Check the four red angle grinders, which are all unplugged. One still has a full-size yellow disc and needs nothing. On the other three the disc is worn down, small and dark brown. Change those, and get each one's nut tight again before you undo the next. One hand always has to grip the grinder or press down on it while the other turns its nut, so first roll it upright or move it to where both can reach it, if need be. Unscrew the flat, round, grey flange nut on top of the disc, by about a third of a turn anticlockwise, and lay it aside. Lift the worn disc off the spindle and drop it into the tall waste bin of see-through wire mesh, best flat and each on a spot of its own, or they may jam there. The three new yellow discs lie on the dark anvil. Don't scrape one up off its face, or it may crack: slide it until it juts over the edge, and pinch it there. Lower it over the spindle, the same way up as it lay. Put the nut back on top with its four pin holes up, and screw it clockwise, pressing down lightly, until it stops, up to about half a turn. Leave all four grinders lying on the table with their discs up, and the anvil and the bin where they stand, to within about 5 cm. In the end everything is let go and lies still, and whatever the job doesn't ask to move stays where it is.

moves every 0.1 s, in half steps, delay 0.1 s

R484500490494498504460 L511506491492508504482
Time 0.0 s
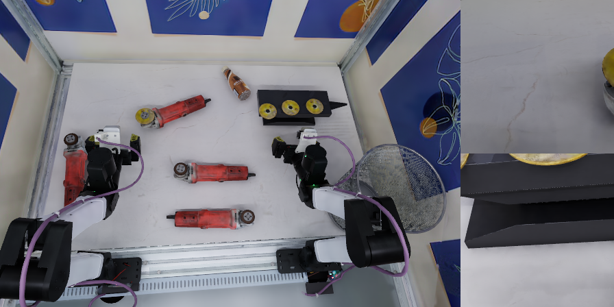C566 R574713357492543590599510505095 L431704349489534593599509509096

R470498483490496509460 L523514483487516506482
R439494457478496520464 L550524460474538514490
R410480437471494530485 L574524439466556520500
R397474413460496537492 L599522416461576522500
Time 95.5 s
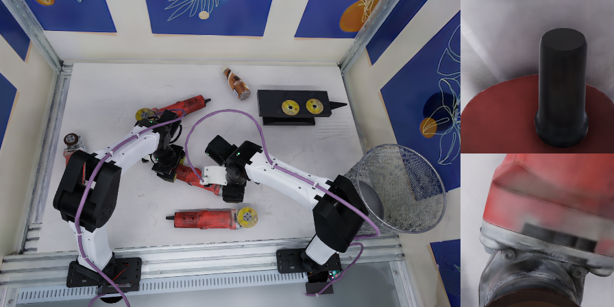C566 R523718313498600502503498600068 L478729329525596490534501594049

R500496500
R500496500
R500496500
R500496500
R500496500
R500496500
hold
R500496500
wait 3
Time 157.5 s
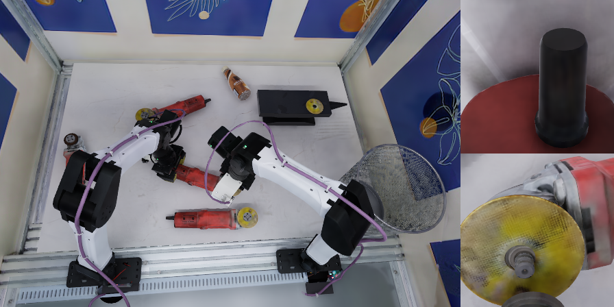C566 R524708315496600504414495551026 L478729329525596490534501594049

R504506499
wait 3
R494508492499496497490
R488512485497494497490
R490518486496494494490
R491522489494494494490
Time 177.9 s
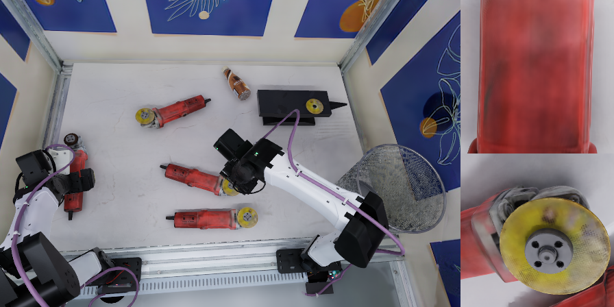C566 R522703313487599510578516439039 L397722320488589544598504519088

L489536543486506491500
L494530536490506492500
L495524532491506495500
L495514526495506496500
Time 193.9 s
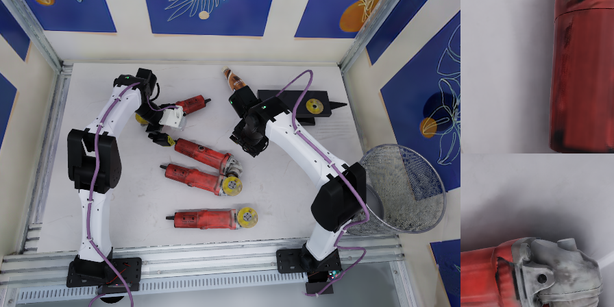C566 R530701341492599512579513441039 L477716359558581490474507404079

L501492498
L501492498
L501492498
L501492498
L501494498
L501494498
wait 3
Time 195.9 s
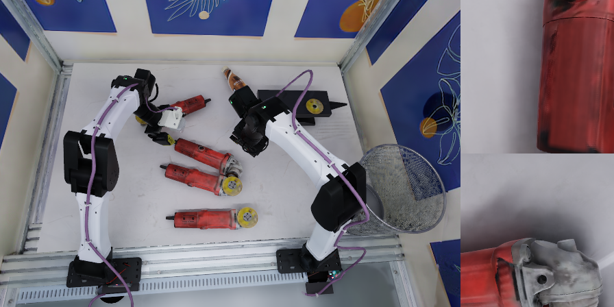C566 R530701341492599512579513441039 L476712355558581492474510404062

L474484484559498495500
L487512502564500493500
L500544517553504493500
L507560522540506495500
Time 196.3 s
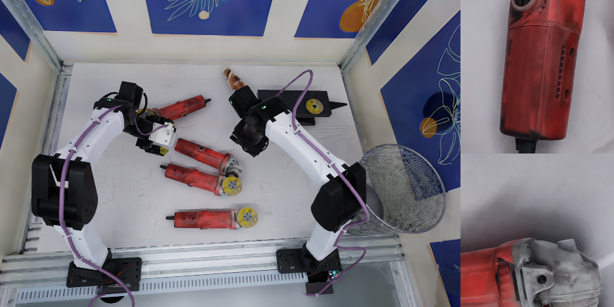C566 R530701341492599512579513441039 L472709346560580509476528407062

L510538533531506496500
L510516531525506496500
L508504526520504496500
L507506517513504498500
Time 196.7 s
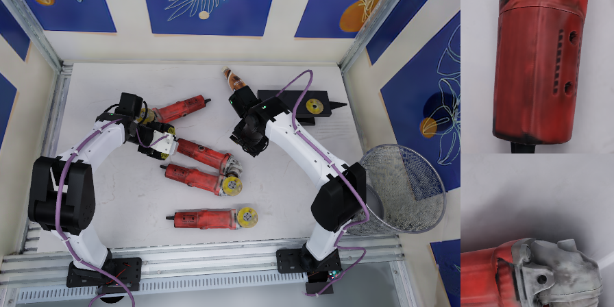C566 R530701341492599512579513441039 L473715348561577516475538411062

L507508511509504499500
L506508508507504498500
L504508506505502498500
L503508503
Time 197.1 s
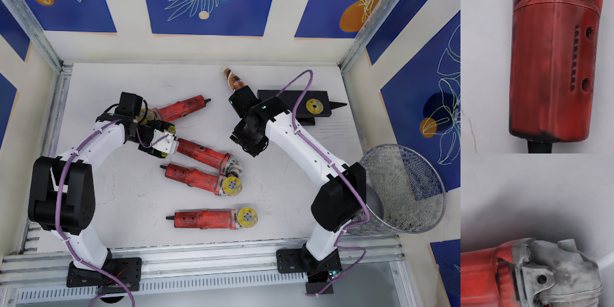C566 R530701341492599512579513441039 L473715350562576519474543413062

L503508499
L502504501
L503504499
L501504496
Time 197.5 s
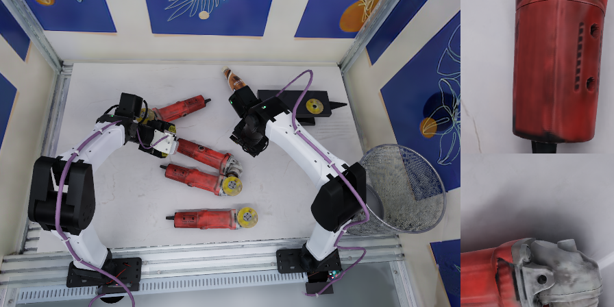C566 R530701341492599512579513441039 L473715350562576520474544414062

L501506496
L501506498
L501506498
L499506497
L499506497
L499506497
L501506498
L504510499
L510516501496502501500
L518526502493504502500
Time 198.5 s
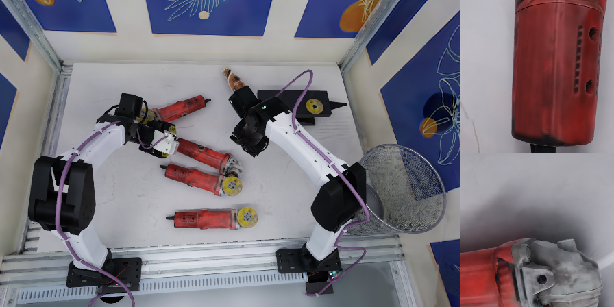C566 R530701341492599512579513441039 L473716350562576519474543413062

L530534506493508502500
L537532509493510502500
L538524518497510501500
L535516521499508502500
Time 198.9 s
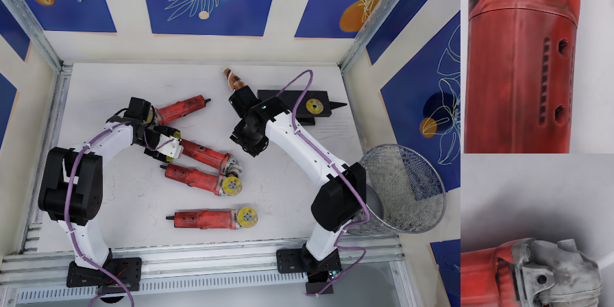C566 R530701341492599512579513441039 L478724349562578511470537412062

L535516516497508501500
L530516512497506501500
L526516509497506501500
L518506510
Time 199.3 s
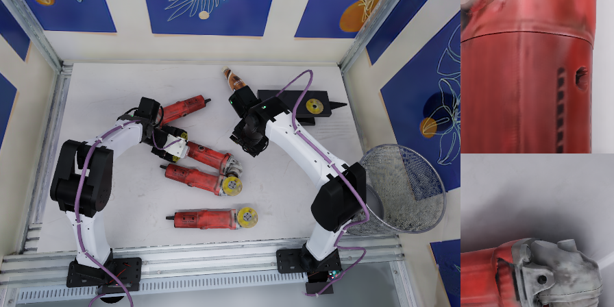C566 R530701341492599512579513441039 L482728350562578508467535412062

L515500512
L511496510
L509494511
L509492511
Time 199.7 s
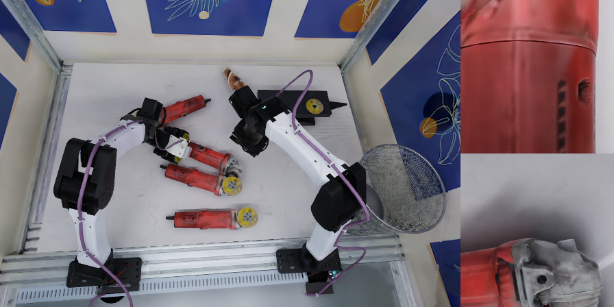C566 R530701341492599512579513441039 L483729350562578507466535413062

L507492509
L507492509
L507492511
L506492508
L502496505
hold
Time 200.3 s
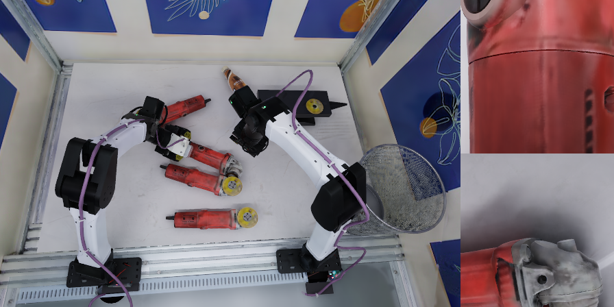C566 R530701341492599512579513441039 L484728351563578508466537414062

hold
L497502497
L497502497
L497502497
hold
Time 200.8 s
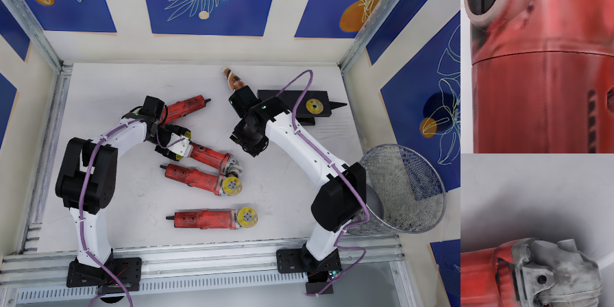C566 R530701341492599512579513441039 L484728351562578507466536413062

hold
hold
hold
L500500500499500502460
L500500500499500502460
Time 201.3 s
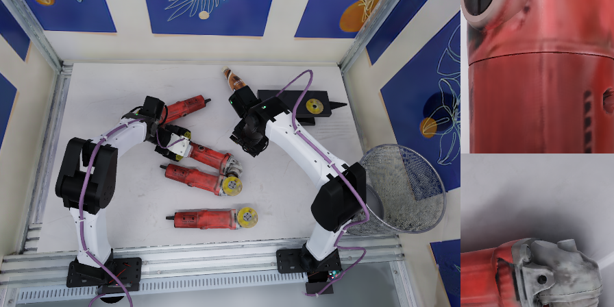C566 R530701341492599512579513441039 L484728351562578507466535413050

L499500502500500500460
L499500502500500500460
L499500502500500500460
L499502497495500502490
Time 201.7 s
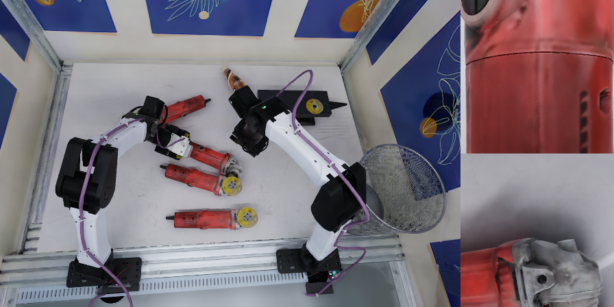C566 R530701341492599512579513441039 L484728351562578507466535413050

L498502493490500505490
L496502492485500506490
L496502492483500507490
L497500490480500508490
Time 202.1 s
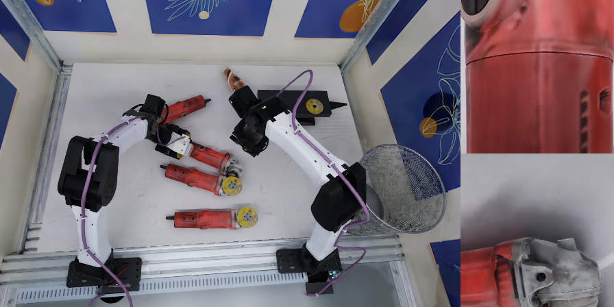C566 R530701341492599512579513441039 L484728351561579503465531411050

L497498490480500510490
L496496488477500511490
L496496488477500511490
L496496488475500510490
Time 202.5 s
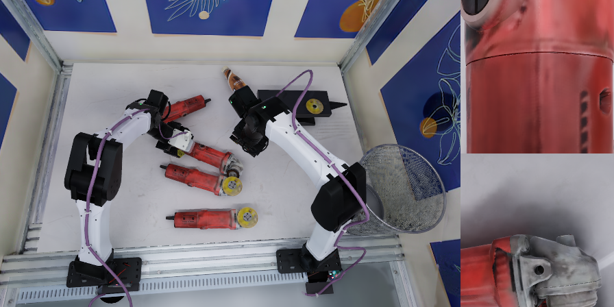C566 R530701341492599512579513441039 L484728352558581496464521409050

L496494488473500510490
L494494485473500510490
L494494485473500510490
L494494485473500510490
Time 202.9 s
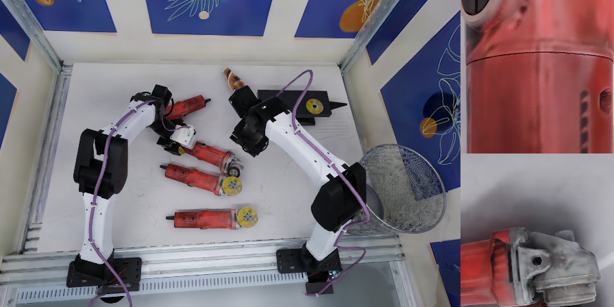C566 R530701341492599512579513441039 L484728352554583486463509408050

L494494485471498511490
L494492485471498509490
L494492485473498510490
L495492483473498510490
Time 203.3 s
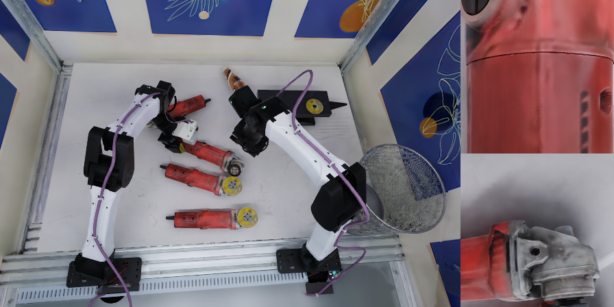C566 R530701341492599512579513441039 L485728353551583478463499407050

L494492485473498510490
L496492486476498509490
L496492488478498507490
L498494493485498506490
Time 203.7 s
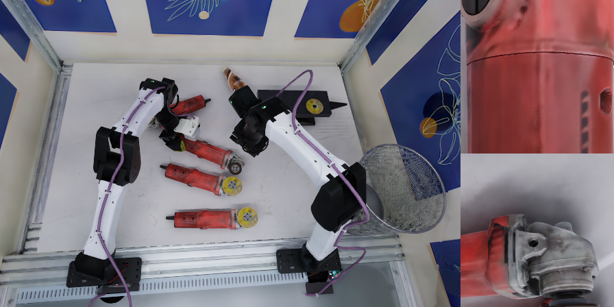C566 R530701341492599512579513441039 L485728354547583471462489408050

L499496497490498503490
L499496497493498502490
L499496497
L499496496
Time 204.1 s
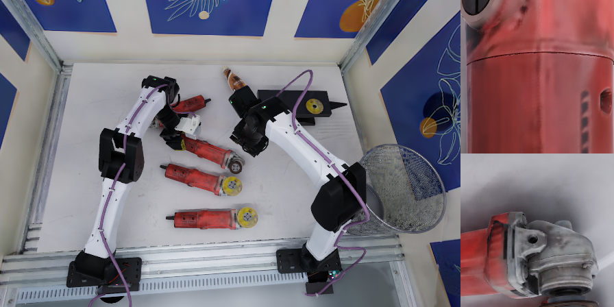C566 R530701341492599512579513441040 L485728354546583467462485409050

L499496496
L499496496
L499496496
L499496496
L499496496
L499496497
L499496497
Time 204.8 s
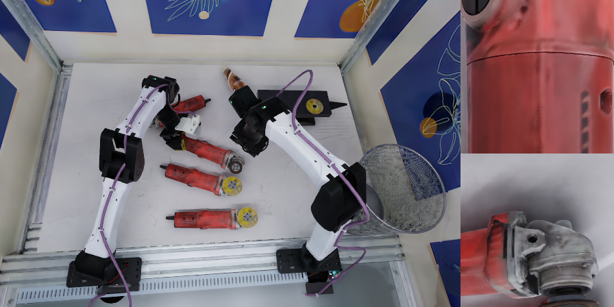C566 R530701341492599512579513441040 L485728354546583467463484408050

L499496497
L501496498
L501496498
L501496498
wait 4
L501500498
L501504498
L501504498498500499529
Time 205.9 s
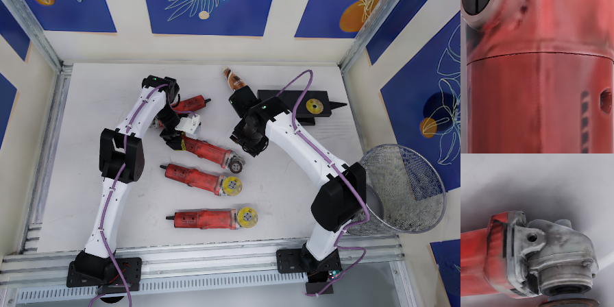C566 R530701341492599512579513441040 L485728354546583467464484408050

L501502498498500499529
L501502498498500499526
L501506498
L501510498
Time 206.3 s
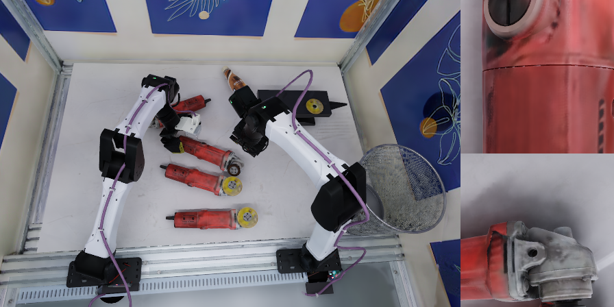C566 R530701341492599512579513441040 L485727354546582467464483408077

L501510498
L501510498
L498508499
L496504501500500500500
L490492505504498499500
L487480508507496498500
L481454519516494497500
L475420536528492493500
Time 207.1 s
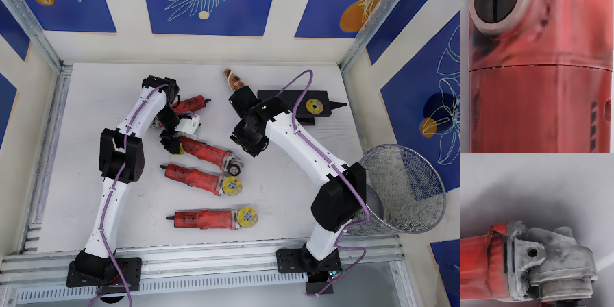C566 R530701341492599512579513441040 L484729352546581464464480409077

L475382553550488490500
L476358564567484485500
L482370559574484481500
L487392561581484480500
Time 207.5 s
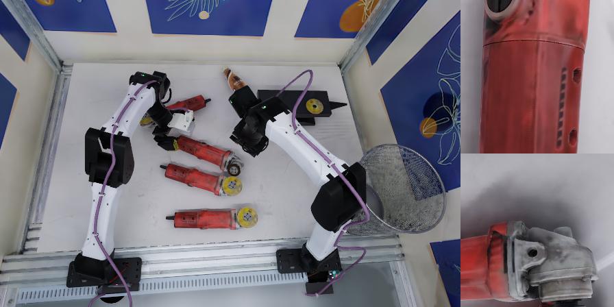C566 R530701341492599512579513441040 L480717354550584478469493405077

L487446549577488478490
L486482540575490479490
L485506531573496479493
L484508526575502479500
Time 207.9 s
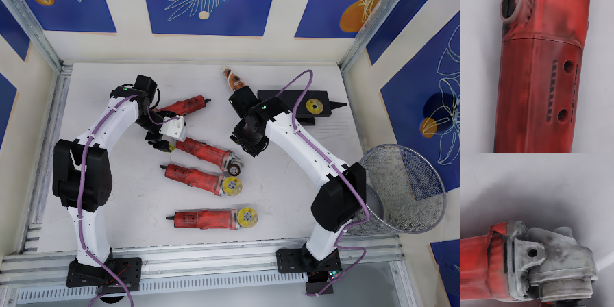C566 R530701341492599512579513441040 L477714351557583500474517405068

L489490532572506483500
L494474540568508486500
L501454553559506489500
L503448552549506492500
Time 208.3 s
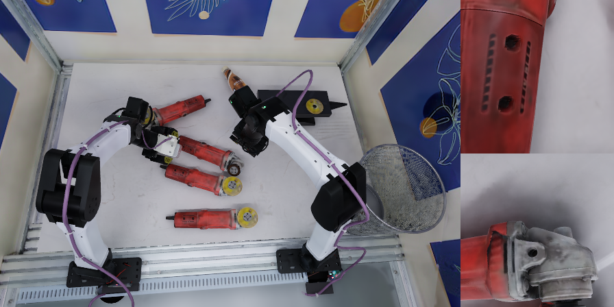C566 R530701341492599512579513441040 L475722347562578513475535409067

L501448547541504493500
L500452538535502495500
L497454533531502496500
L496456528528502497500
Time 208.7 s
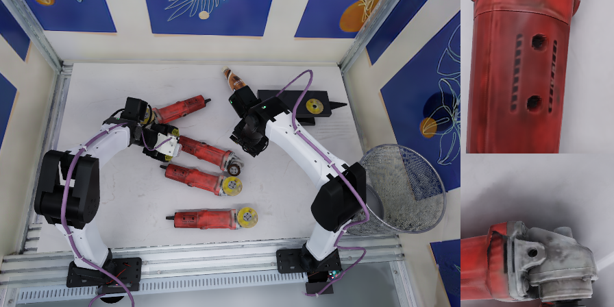C566 R530701341492599512579513441040 L475720349563576518475541412067

L499460527525502496500
L501474522520502498500
L502490513511500500500
L500502506
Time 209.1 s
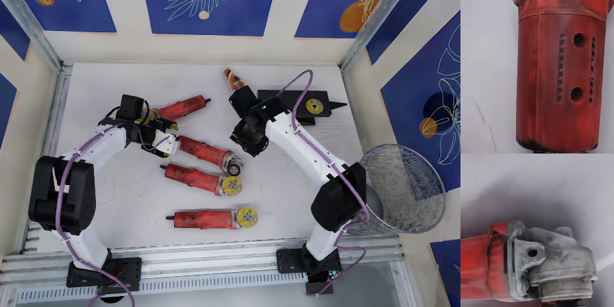C566 R530701341492599512579513441040 L475715352564572525475551417067

L499504502
hold
hold
hold
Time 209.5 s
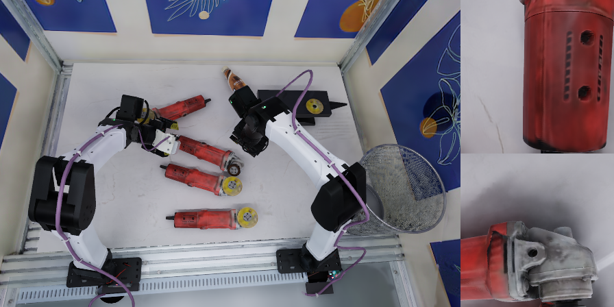C566 R530701341492599512579513441040 L475715353564572526475551418067

hold
L498504499498500499500
L499506497501502498500
L499508497502504494500
L498512495506506489500
L501512496506508487500
L507514498506508487500
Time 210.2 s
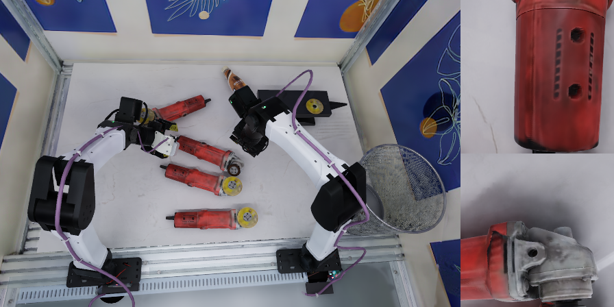C566 R530701341492599512579513441040 L474717352566571526476552418067

L520516505504510489500
L529522508501512492500
L535536508496512494500
L542546508492512497500
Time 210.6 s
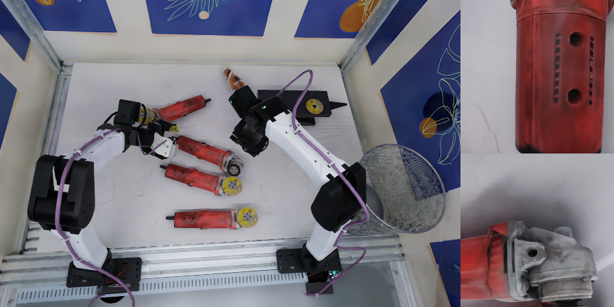C566 R530701341492599512579513441040 L475718352569568526475555420067

L549540513494514498500
L551530518497514497500
L544524520499512497500
L537524515497510497500
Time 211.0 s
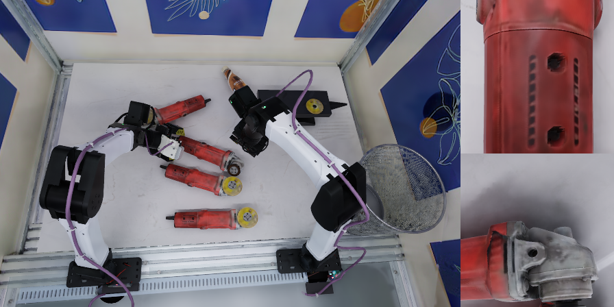C566 R530701341492599512579513441040 L481724353570569519471552420067

L530522510497508497500
L525518509499506497500
L521514507499506497500
L518510508499506497500
